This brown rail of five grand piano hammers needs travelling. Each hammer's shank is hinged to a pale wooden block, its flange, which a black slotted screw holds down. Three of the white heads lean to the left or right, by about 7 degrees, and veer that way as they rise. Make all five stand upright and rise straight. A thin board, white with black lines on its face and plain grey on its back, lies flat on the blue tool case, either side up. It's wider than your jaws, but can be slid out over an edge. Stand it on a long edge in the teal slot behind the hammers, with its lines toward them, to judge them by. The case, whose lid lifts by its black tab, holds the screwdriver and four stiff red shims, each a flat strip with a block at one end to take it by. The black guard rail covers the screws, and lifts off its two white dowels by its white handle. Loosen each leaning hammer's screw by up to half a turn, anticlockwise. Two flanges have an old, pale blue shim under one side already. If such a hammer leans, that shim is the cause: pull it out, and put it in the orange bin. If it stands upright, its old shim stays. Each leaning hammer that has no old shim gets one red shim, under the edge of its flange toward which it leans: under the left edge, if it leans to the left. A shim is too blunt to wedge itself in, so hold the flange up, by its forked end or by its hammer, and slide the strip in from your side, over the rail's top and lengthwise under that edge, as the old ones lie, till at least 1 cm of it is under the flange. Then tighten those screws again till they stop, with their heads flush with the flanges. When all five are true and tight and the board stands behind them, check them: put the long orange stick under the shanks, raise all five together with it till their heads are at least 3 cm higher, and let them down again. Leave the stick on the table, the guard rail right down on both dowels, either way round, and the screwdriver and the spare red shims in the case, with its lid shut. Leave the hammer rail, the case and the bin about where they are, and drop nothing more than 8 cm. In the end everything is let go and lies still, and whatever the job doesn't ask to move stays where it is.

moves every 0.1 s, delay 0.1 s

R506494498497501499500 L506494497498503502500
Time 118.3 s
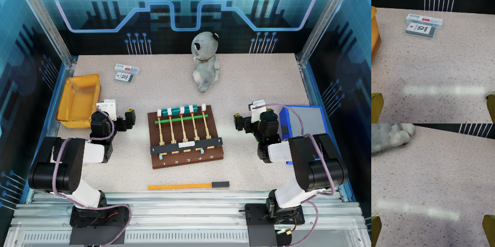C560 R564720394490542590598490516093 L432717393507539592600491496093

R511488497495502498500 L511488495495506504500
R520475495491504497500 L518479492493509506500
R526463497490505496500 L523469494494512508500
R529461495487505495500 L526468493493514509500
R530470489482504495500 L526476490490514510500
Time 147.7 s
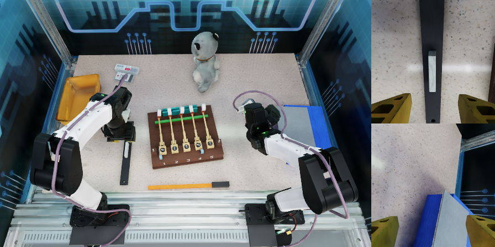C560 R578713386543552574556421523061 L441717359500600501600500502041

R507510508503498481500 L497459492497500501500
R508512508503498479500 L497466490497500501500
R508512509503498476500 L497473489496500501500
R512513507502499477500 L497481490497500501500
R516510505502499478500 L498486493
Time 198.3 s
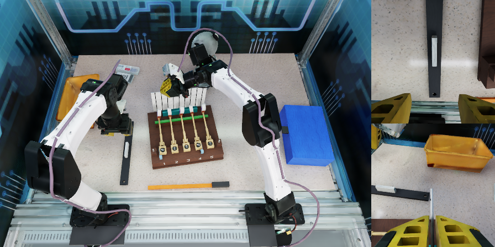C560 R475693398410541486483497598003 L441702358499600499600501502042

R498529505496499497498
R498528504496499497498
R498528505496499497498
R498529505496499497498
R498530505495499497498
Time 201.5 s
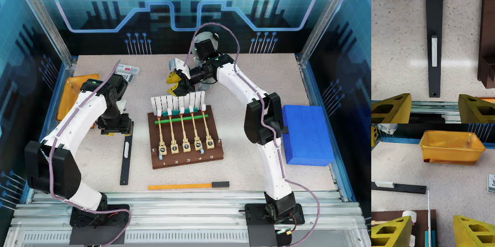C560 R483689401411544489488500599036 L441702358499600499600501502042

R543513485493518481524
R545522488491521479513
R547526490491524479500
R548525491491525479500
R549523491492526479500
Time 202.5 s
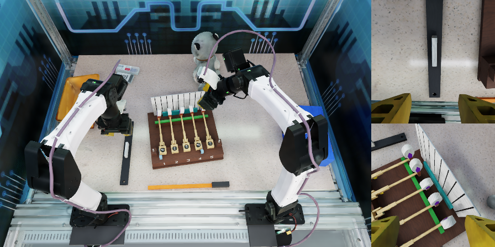C560 R515690390437575523536502593059 L441702358499600499600501502042

R553523488494529481500
R554523488495529481500
R554521489496530481500
R556521488497530481500
R557520488498530482500
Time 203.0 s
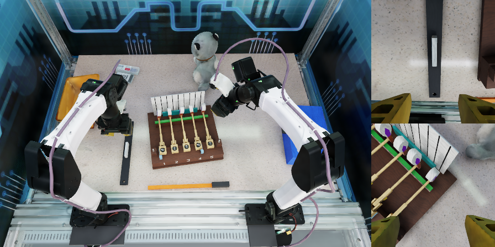C560 R531692385461585537561494579059 L441702358499600499600501502042

R558520487499530482500
R558519487499530482500
R557518487500530481500
R557517487501530481500
R559517485502531481500
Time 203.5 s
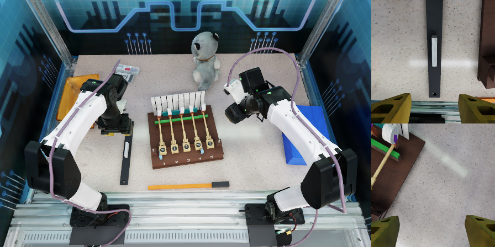C560 R548695380488588546580481557059 L441702358499600499600501502042

R560516484503531481500
R560514484504530481500
R560513485505530481500
R560512484506530481500
R558511485507528481500
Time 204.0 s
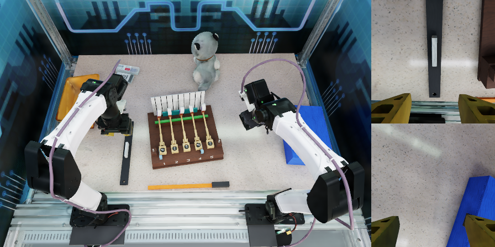C560 R565698374518585550589465529059 L441702358499600499600501502042

R545507489506522484500
R540505493507520485500
R536503495507518487500
R535505493507517487500
R532503494507515488500
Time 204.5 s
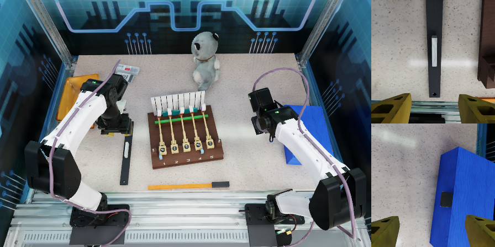C560 R578701370539579548587452508059 L441702358499600499600501502042

R525502496506512490500
R523502497505511491500
R521502497505511491500
R521504496504511491500
R521504496504510491500
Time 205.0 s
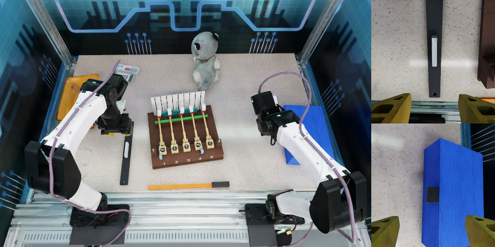C560 R583701369547574547585447498059 L441702358499600499600501502042

R522503496504510491500
R521502496504509491500
R517502497503508492500
R514502497503507493500
R512502498502506494500
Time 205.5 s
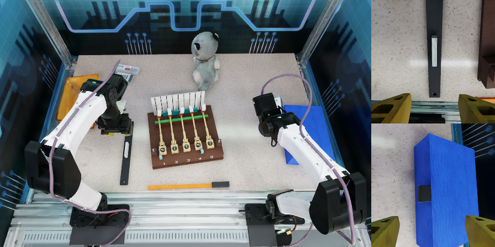C560 R587701368552572546583444493059 L441702358499600499600501502042

R512503497502506494500
R511503497501506494500
R511503497501506494500
R510502498501505495500
R507502499500503496500
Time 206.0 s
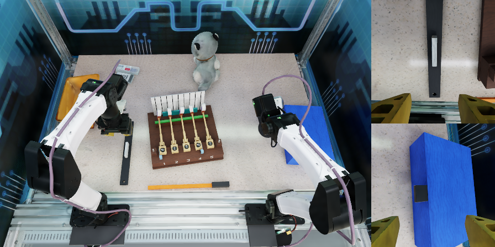C560 R588701368555570546581443489059 L441702358499600499600501502042

R505502500500502497500
R502502500
R500503500
R499503500
R499502500
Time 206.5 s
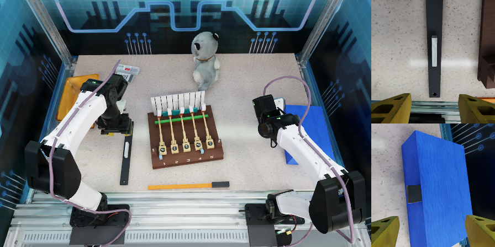C560 R590701368559567545579440486059 L441702358499600499600501502042

hold
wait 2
R499505502498497496500
R499509504496495493500
R500515506494492486500
R500517509492488481500
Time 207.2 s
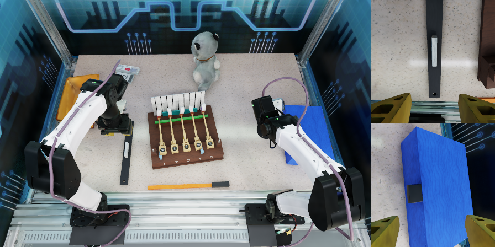C560 R591704368561566544577437488059 L441702358499600499600501502042

R500517512492486478500
R500514515493486477500
R500512517494485477500
R499511518494485476500
R500511517494485477500
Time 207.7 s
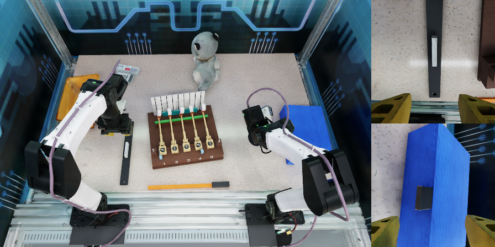C560 R591714370569556546560420507059 L441702358499600499600501502042

R499510518494486477500
R502505517496488480500
R505501516498490484500
R508495513500493489500
R510492511501495493500
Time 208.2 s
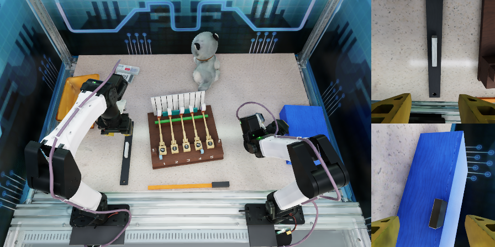C560 R592721373573544552537410523059 L441702358499600499600501502042

R511492509501497495500
R508493507501497497500
R506495506500497498500
R505495505
R506496505
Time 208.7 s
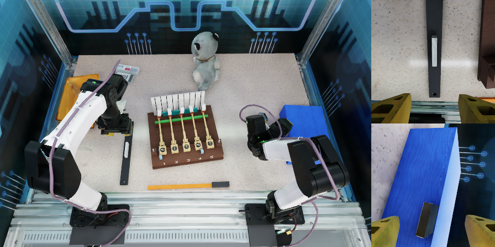C560 R597720374575539553532408523059 L441702358499600499600501502042

R505497505501497501500
R501497506501497501500
R498496507501496502500
R496496507501496502500
R497496506501496502500
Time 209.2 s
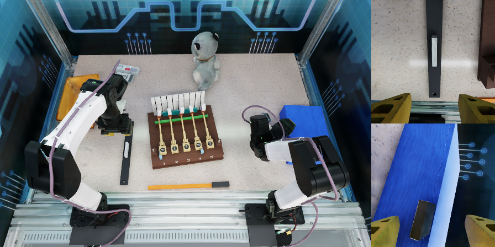C560 R599720374576538553531408523059 L441702358499600499600501502042

R497496506501497502500
R497496506501497502500
R497496505502497502500
R498496504
R499497503
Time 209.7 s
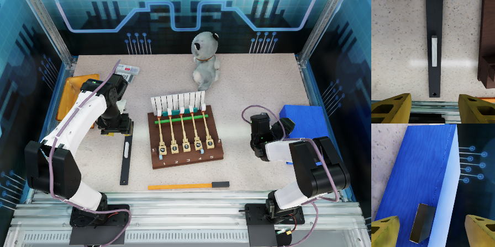C560 R599720375574539555531408524059 L441702358499600499600501502042

hold
hold
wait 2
R503497498
R505494498499501499500
R504488499
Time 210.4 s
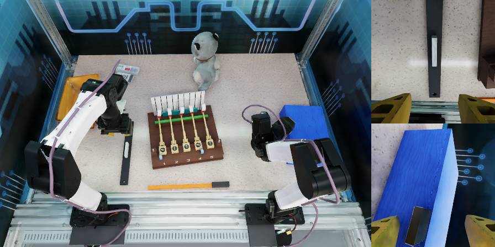C560 R599719375573539556532408522059 L441702358499600499600501502042

R502485499
R501478499
R501469500
R502460502
R504457502
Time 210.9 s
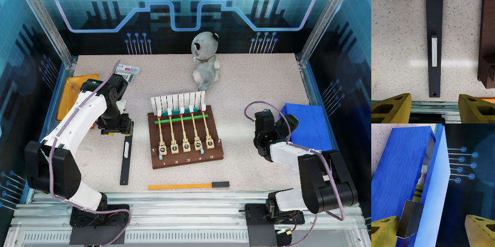C560 R599712374573539556532408522059 L441702358499600499600501502042

R506457502
R508457502
R511457501
R513457501
R516457501
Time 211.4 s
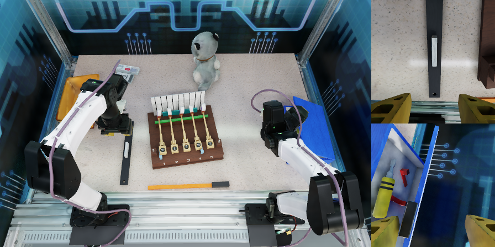C560 R603698374574539555532408522059 L441702358499600499600501502042

R518458502
R521461502
R523462501
R525465501
R527466501
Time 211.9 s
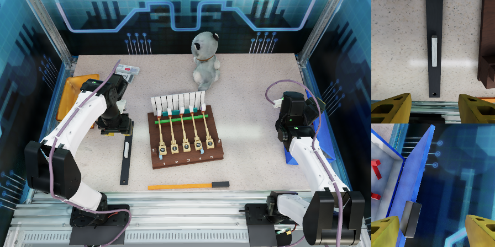C560 R612685374574539554533408522059 L441702358499600499600501502042

R529470501
R531472501499497499500
R531476501499497499500
R530478502500497499500
R528482504500496499500
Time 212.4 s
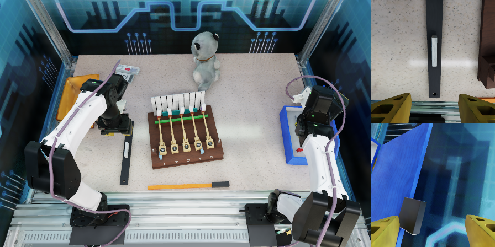C560 R625678372575540553534408522059 L441702358499600499600501502042

R527484506501496499500
R525486508501496499500
R523487511502496498500
R515488512502496498500
R513488512503496498500
